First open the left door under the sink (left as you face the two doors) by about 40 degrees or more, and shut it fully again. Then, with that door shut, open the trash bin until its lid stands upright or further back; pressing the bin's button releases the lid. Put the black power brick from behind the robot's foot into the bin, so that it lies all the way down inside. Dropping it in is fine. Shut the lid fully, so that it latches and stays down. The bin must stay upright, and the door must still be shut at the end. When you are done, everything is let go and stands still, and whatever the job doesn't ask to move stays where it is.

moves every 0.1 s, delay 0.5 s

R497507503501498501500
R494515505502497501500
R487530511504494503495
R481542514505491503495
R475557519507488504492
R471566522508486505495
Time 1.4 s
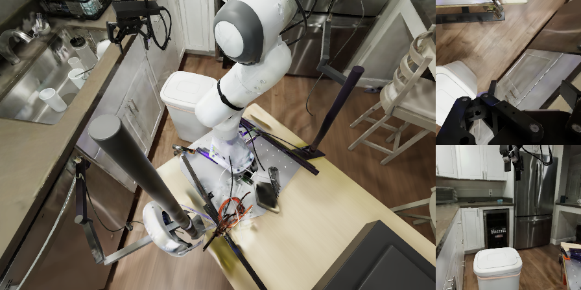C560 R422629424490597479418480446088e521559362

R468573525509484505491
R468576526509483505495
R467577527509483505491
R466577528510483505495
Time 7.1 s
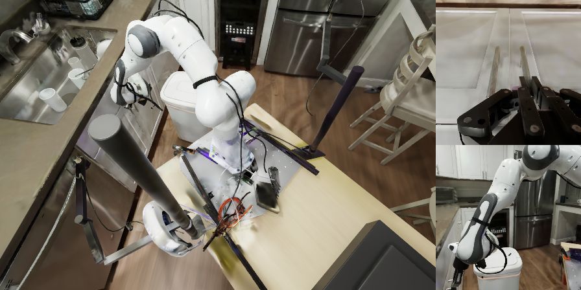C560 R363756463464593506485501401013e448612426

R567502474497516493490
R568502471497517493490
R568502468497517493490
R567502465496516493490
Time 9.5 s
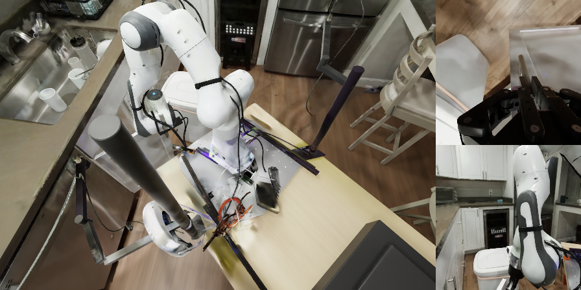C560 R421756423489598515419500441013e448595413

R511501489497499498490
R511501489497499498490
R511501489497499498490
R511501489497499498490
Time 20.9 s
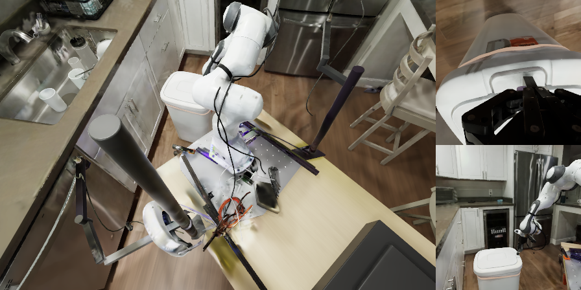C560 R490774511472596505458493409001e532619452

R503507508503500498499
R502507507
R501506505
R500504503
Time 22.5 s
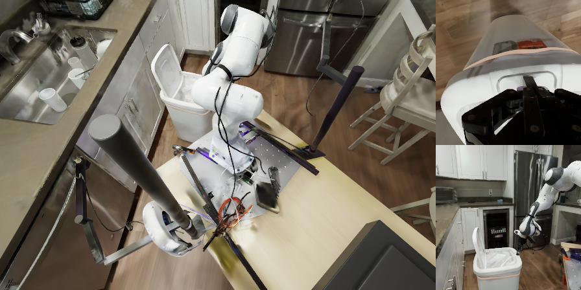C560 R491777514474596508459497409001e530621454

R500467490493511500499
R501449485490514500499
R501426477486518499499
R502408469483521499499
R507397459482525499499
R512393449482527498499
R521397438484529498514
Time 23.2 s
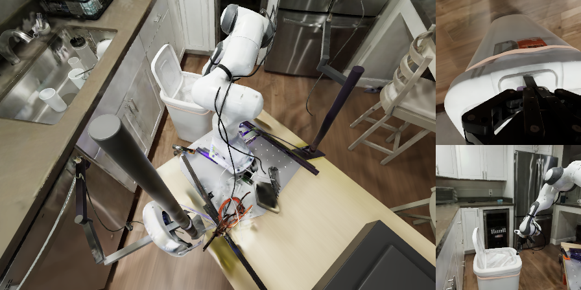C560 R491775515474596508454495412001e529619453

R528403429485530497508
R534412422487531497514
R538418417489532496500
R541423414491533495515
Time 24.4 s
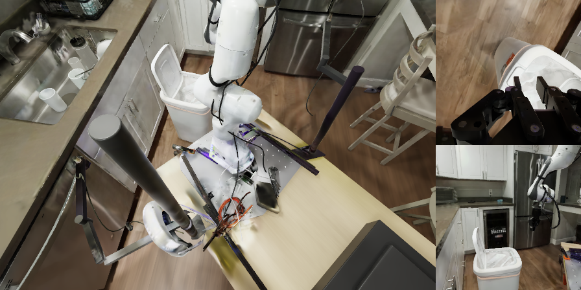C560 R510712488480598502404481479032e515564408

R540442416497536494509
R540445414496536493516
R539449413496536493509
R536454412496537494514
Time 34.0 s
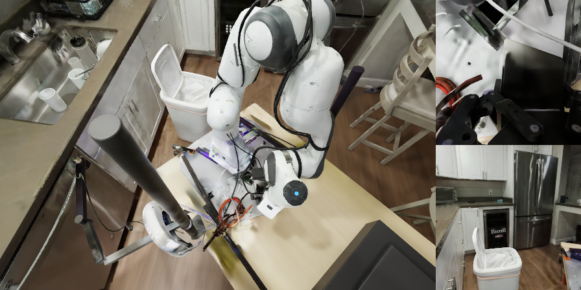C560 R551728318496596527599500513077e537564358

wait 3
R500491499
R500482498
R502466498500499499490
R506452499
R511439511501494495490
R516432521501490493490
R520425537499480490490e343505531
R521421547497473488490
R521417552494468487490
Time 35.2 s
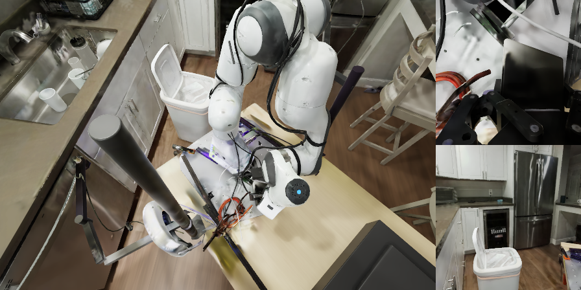C560 R549724316492597524599504515077e530562359

R521415552492465487490
R518414551490463488490
R514416550489462488490
R510422553489460490490
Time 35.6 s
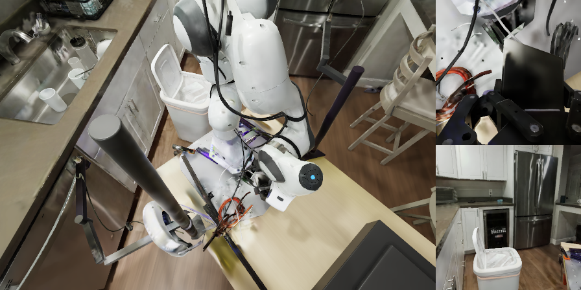C560 R552708322490597523595502531077e499559363

R508426557490458491490e428571482
R505433565491456492490e446565463
R502439571493455493490
R497449577494454495490
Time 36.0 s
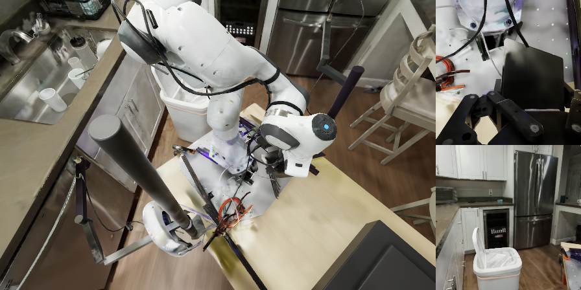C560 R559686339495599515578494562077e465569372

R492456580494454496490
R486468582495454499490
R483477583495455501490
R478489583495457503490e538484444
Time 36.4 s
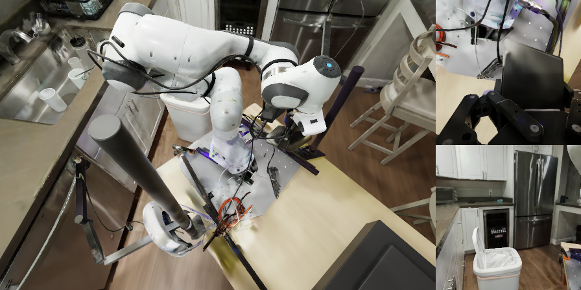C560 R563668357501600504545496589077e445587369

R475498582495459504490e549472452
R472506581496461504490
R472512582496461504490
R470518580496462504490
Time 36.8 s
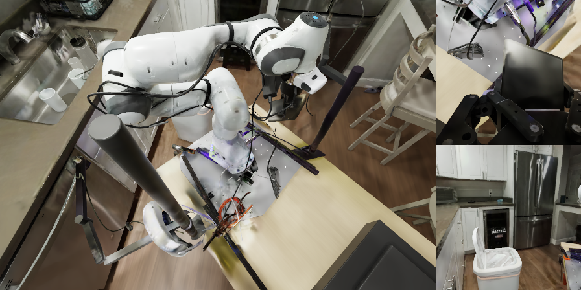C560 R562658382507600501500499600077e442597351

R468522579496463504490
R465527577496464504490
R463530576496465504490
R459535574496466503490
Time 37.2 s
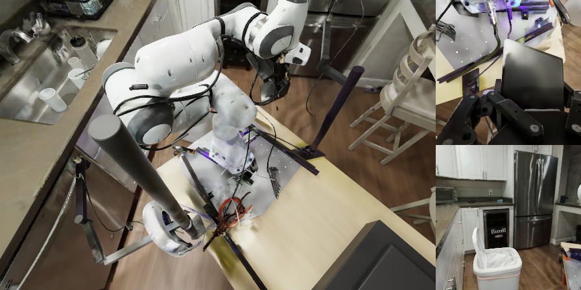C560 R554659406506600501460502592077e454594334

R457538573496467503490
R454540572496467503490e563440578
R452541572496468504490e559446591
R450543573496469504490
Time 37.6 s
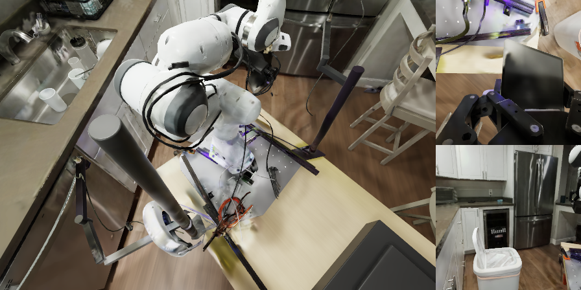C560 R544667428505600502430502572077e471582330

R448545574496469504490
R447547575496469504490
R446550575496469504490
R445552576496469505490
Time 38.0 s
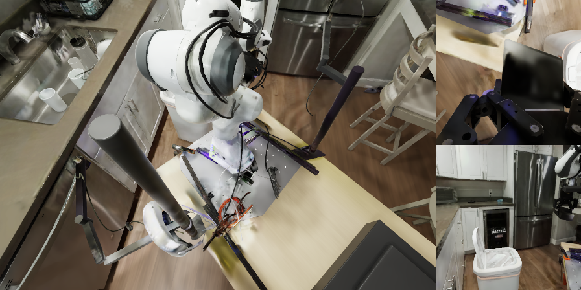C560 R531678446505600504411503546077e488568341

R445554576497470504490
R445555576497469504490
R445556576497469503490
R445557576497469503490
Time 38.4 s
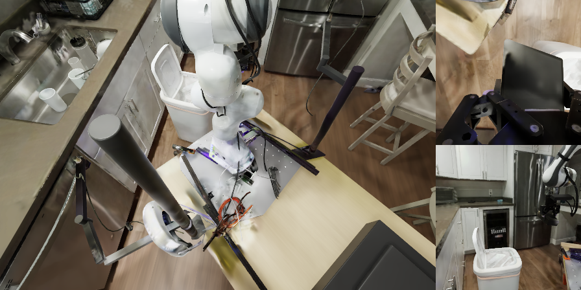C560 R517690463504600505401503517077e499558364

R445558576498469503490
R444561575498470503490
R444563573499470503490
R445568569499472503490
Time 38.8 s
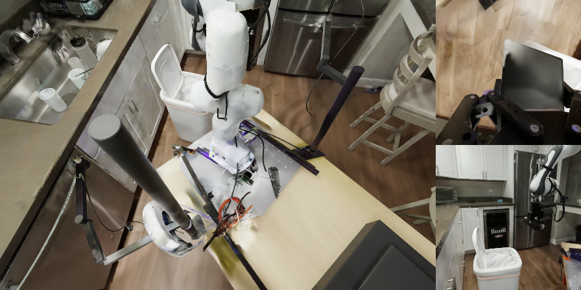C560 R502703481501600505401501488077e504558393

R446572565499473502490
R450579557499476502490e482577572
R453584552500479501490
R459586541500483500490
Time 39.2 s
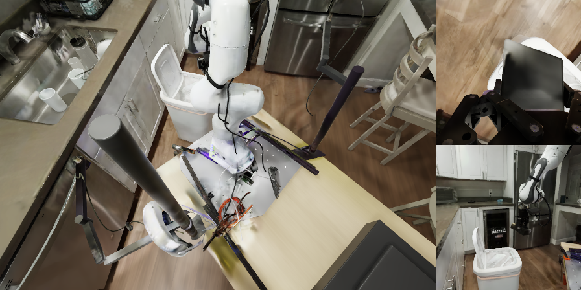C560 R487716499499600504409500459077e506568418

R463586532500487499490
R470578525501490499490
R475569521501492499490
R482555518501494500490
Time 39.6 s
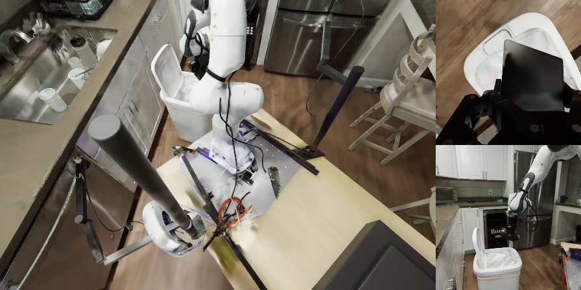C560 R472733513496600503422499438077e503584437

R486543516501495500490
R491529514500496500490
R495520511500497500490
R497513509
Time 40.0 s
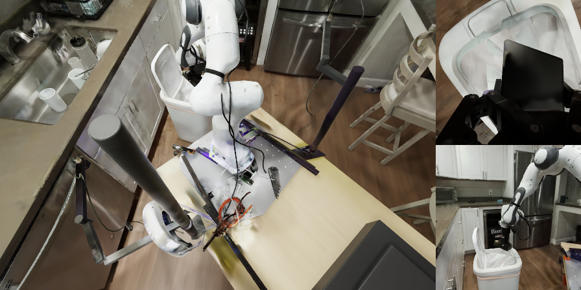C560 R462754520496600503429499429077e496602449

R498511506
R498510504
R499511502
R499510501
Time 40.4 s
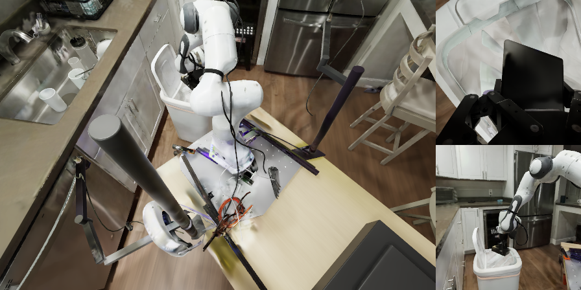C560 R458764522496600504432500427077e493612453

R499508500
R499504500
hold
R499498499
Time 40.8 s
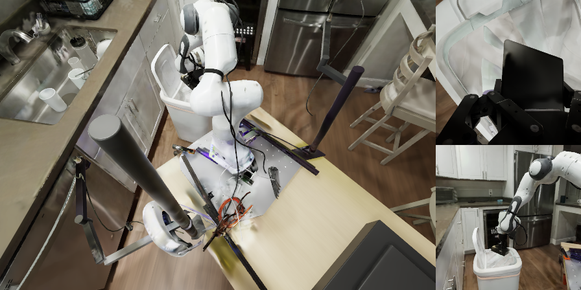C560 R458765524496600504432500426077e493613453

R499497499
R499497498
R500498498
R500498498
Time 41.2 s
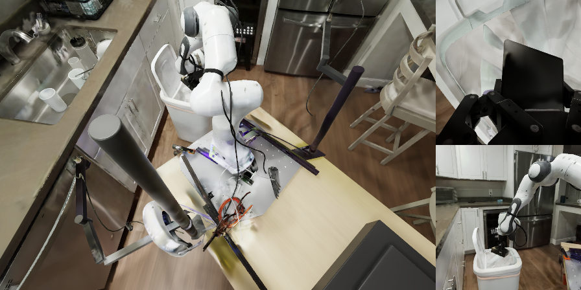C560 R458768524496600504433500426077e492616454

R500498498
R501498498
R501498498
R501498498
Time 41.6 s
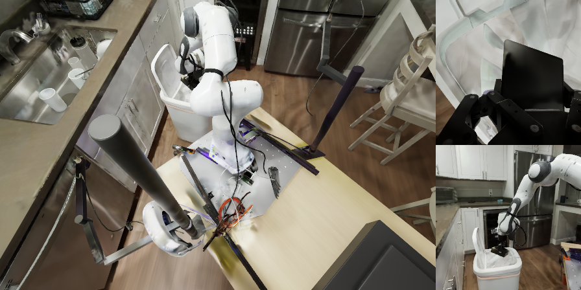C560 R457768524496600503433500425077e492616454

R501498498500500500514
R501498498500500500512
R501498498500500500512
R501499498500500500506
R502501495
R502503494
R501504496
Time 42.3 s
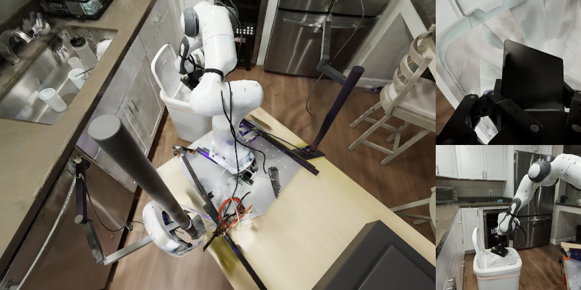C560 R457768524496600503433500425079e492616454

R501502498
hold
hold
R500500502
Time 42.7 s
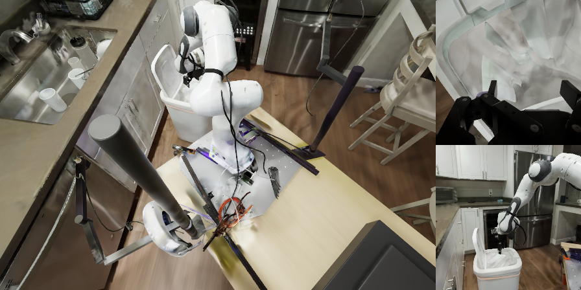C560 R457766525496600504433500425088e492615454

hold
hold
R497492502501499500500
R495484503501497501500
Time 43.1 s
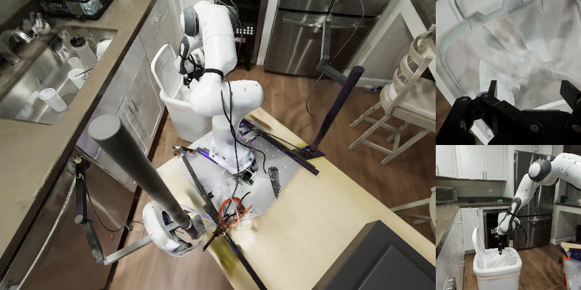C560 R458767523496600503433500425088e492615454

R491466504501494501500
R488452504501491502500
R485434503501488502500
R484422502501486502500
R481415501501487503484
R478413501501488503484
R474415501501490503463
R470418501501493504473
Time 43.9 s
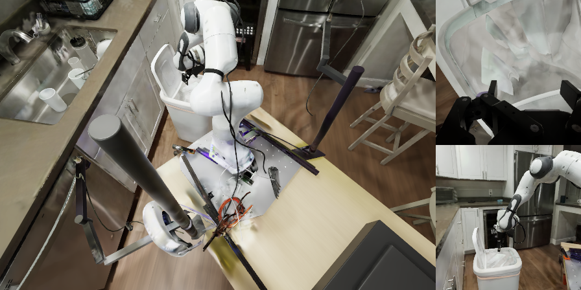C560 R454759526494600505437500422088e494610452

R463422503501496505460
R458426504501498506460
R449438509501499506460
R440447514500499507460
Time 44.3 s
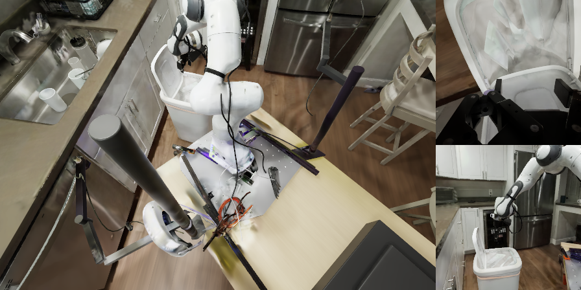C560 R447734530490599508447501415074e497596446

R429465521500500506465
R420479526500501506474
R417495528499502506484
R419507530499502505494
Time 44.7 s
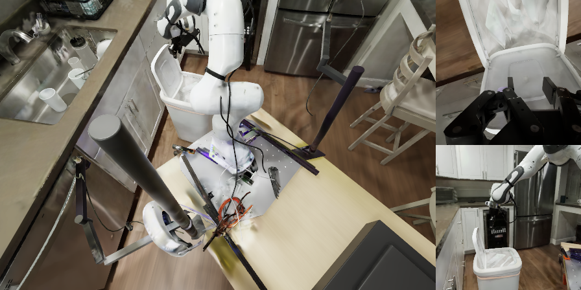C560 R436710532485598511451503413041e497586439

R433521530498502504500
R445530530499502503500
R462542526499502502500
R474550522
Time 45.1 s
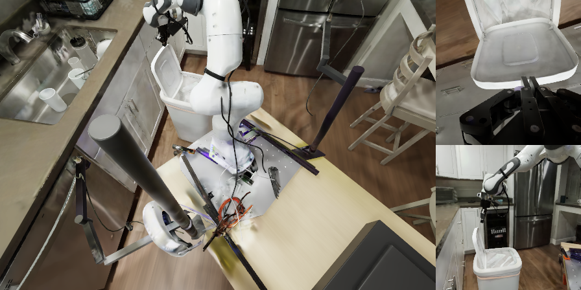C560 R418696535481597514453503412003e492586438

R485554517
R490553515
R496547513
R500541511502502501500
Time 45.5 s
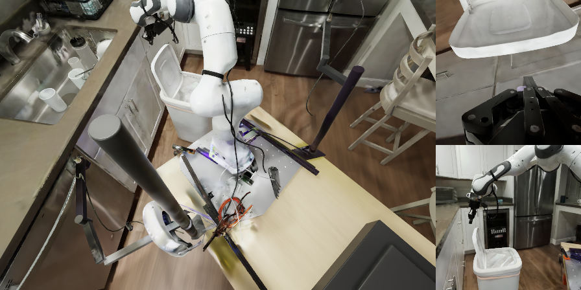C560 R399699539476596513453500411000e484596443

R513528506502502500500e497508502
R523516501e504493499
R539505493
R552496484501500500500
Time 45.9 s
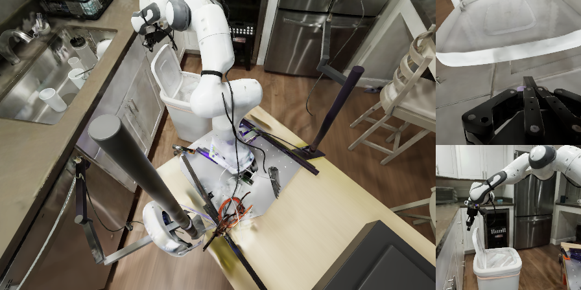C560 R396713541477597511453498412000e480606447

R565492477499500499500
R573492472
R574498469498500499500
R572504467498500499500
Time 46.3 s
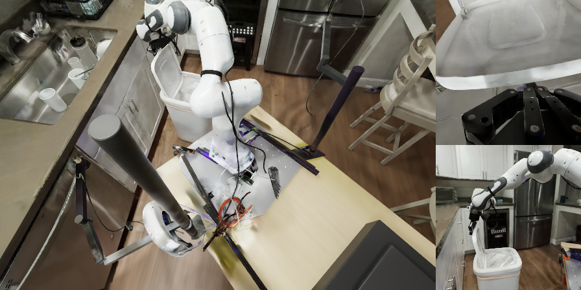C560 R401721542477597512452500412000e481609448

R568511466
R565515467498500499500
R561522469
R559526472
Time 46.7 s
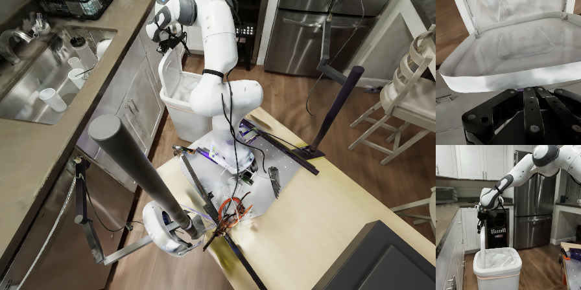C560 R418720540479597513452501412000e489600447

R555533475499500500500
R553538478
R549544481500500499500
R544550485500500499500
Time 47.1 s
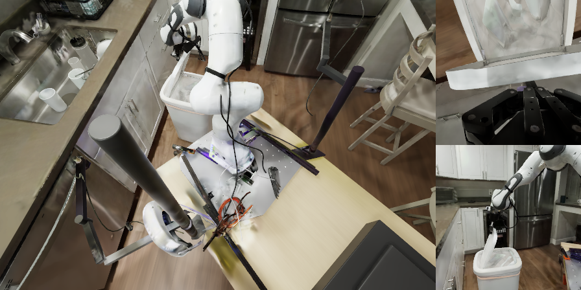C560 R439724532482598511452501412000e499592444

R539558489500500499500
R534563492500500499500
R529566495501499499500
R525567498501499498500
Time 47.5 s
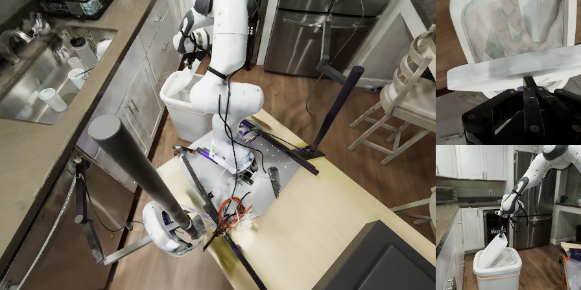C560 R457733525483598508452499412000e506592444

R519562503
R514557508501499498500
R507547511
R504539513
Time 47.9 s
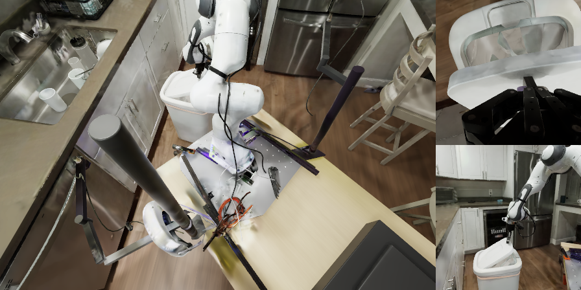C560 R470748519485599506451498413000e509597447

R501531514503499499500
R500526514503499499500
R499523514503499499500
R499523513503499499500
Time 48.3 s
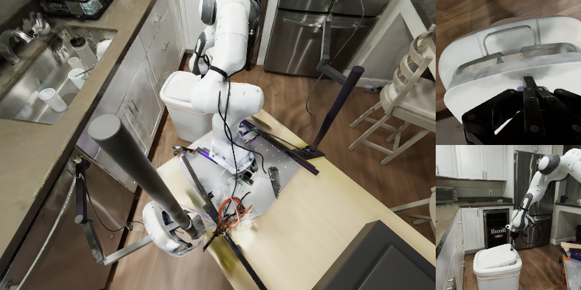C560 R477763515487599505451497413000e510607452

R500519513503499499500
R500516512503499499500
R500513512503499499500
R500511511503499499500
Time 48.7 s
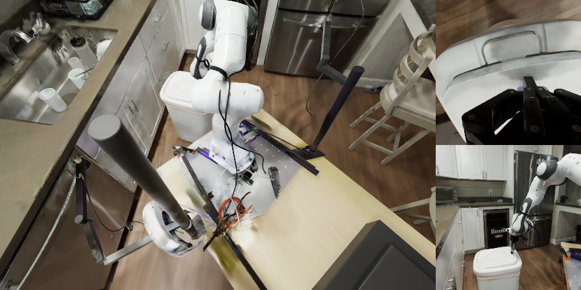C560 R478770515487599504451497413000e510613455

R501510511503499499500
R501510510503499499500
R500509508
R500507506
